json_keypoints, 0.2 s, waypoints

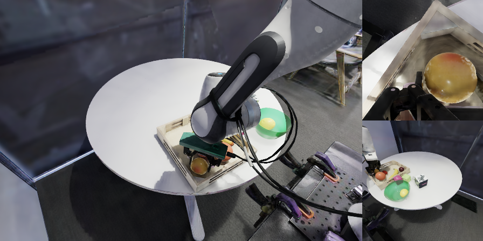R 449 217 26, -13 21 -97, 88 48 -2, 68. Camera 217 496 613, 55 -44 -70, -61 -79 2
{"arm": {"points": [465.1, 191.7, 142.2, 410.6, 195.6, 26.6, 488.3, 237.8, 25.2]}}

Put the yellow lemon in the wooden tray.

{"arm": {"points": [465.6, 190.2, 176.4, 412.8, 194.8, 60.1, 490.4, 236.7, 60.0]}}
